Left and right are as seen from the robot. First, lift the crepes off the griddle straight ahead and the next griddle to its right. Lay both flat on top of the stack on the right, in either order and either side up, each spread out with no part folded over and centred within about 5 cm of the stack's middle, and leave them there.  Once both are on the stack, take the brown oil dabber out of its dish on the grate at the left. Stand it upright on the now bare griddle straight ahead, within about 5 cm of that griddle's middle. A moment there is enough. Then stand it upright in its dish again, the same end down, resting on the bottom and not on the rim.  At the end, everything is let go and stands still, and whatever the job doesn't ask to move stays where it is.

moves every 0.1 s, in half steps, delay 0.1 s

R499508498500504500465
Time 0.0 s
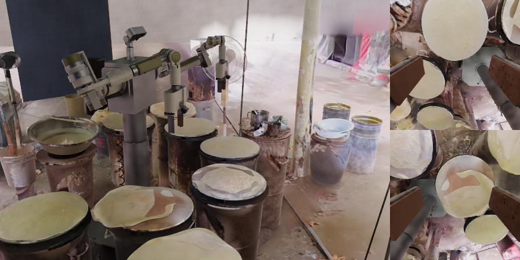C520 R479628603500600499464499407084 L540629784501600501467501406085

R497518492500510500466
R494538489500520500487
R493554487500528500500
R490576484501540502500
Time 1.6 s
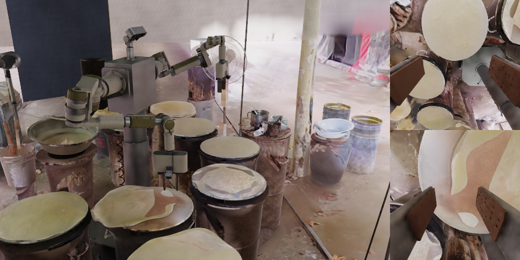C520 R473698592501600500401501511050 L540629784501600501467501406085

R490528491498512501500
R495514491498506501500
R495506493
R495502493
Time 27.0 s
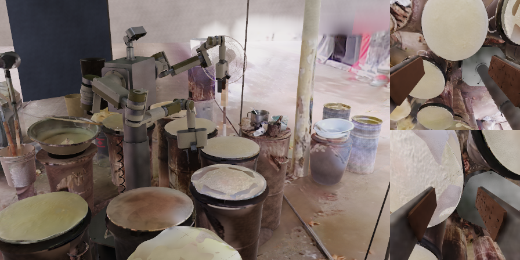C520 R498696655505600500401505487049 L540629784501600501467501406085

R487548500500500506500
R492528501
R496514499
hold
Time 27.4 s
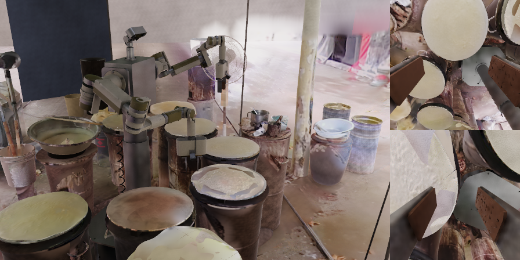C520 R496705655501600500401501487049 L540629784501600501467501406085

hold
hold
R501506502
R501510502
R502522499499500503500
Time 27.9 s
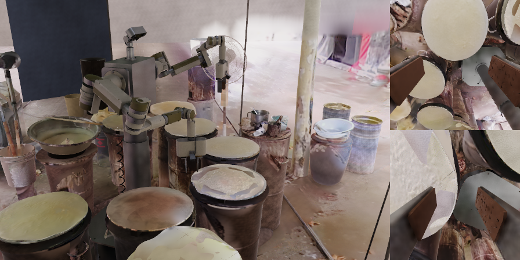C520 R495706655501600500401501487049 L540629784501600501467501406085

R503532501
R501540504
R501546504
R501542502
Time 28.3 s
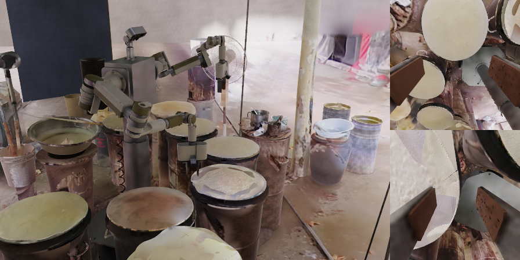C520 R496713655500600499401500486049 L540629784501600501467501406085

R501538502
R501526502
R499516503
R501506502
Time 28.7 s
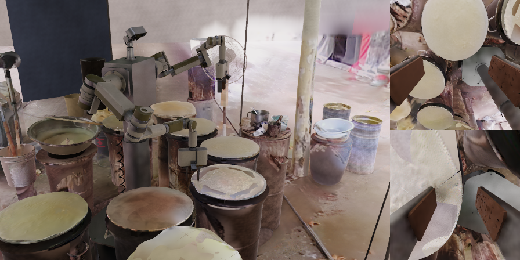C520 R497720656500600499401500487049 L540629784501600501467501406085

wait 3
R500502500
R500504500
R500504500
R500506500
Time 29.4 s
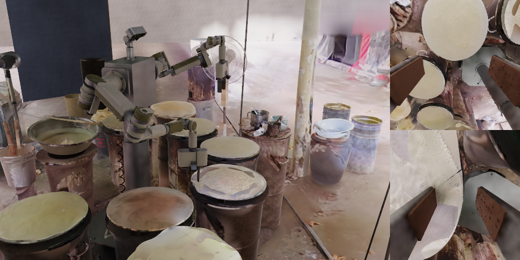C520 R497721656500600499401500487049 L540629784501600501467501406085

R499506498
R500500500
R500500500
R499500498
R500498500
R498496501
hold
R499500498500500500460
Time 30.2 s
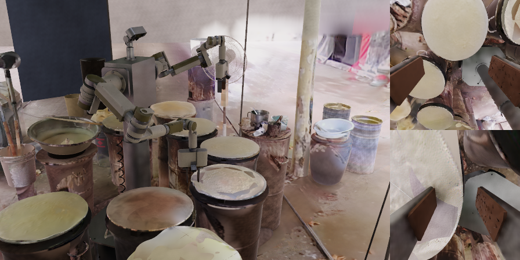C520 R497721656500600499401500486049 L540629784501600501467501406085

R502500499500500500460
R500500500500500500472
R500500500500500500486
R500500500500500500492
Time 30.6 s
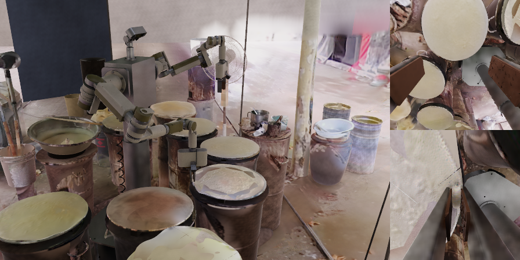C520 R496721656500600500401500486009 L540629784501600501467501406085

R500500500500500500492
R500500500500500500492
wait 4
R500496500
R500492500
R502480499
R502472499499500498492
R504460501
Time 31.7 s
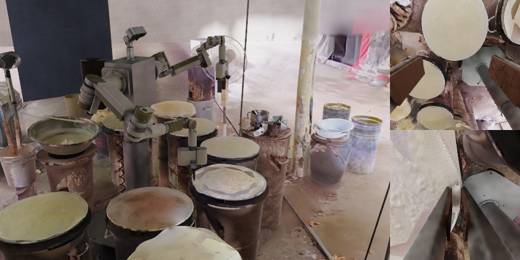C520 R496719657500600500401500486009 L540629784501600501467501406085

R504450501501500496492
R506438500
R506432498501500496492
R510420499502500493492
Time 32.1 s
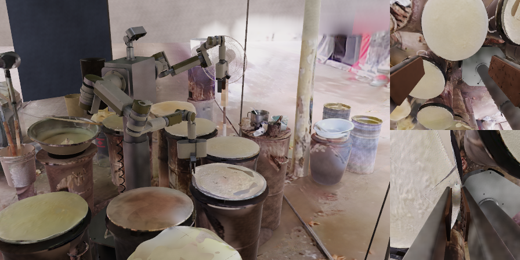C520 R497707657502600500401502486009 L540629784501600501467501406085

R510412499502500493492
R513408500499500492492
R515406499500500489492
R516406498502500489492
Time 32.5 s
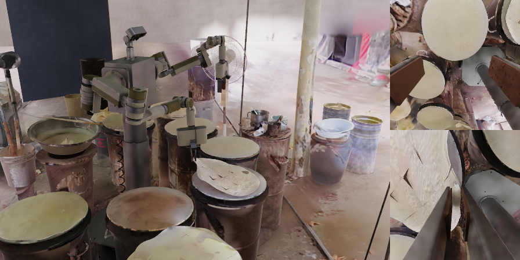C520 R498689657507600501401507486009 L540629784501600501467501406085

R516408498500502489492
R519406500500500487492
R522406501501500485492
R522408501502500482492
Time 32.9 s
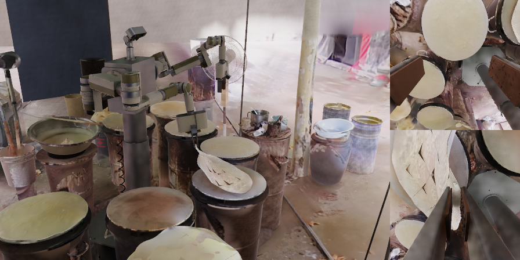C520 R502669657515599502402516486009 L540629784501600501467501406085

R522408501502500482492
R521408499501500485492
R522408501501500485492
R520418502501500485492
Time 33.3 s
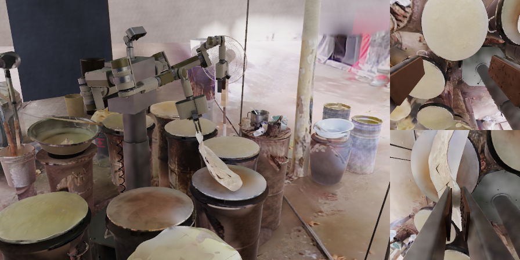C520 R506650658527596503405527487008 L540629784501600501467501406085

R517426500501500485492
R515436501502500489492
R513446500501502491492
R511456500499502492492
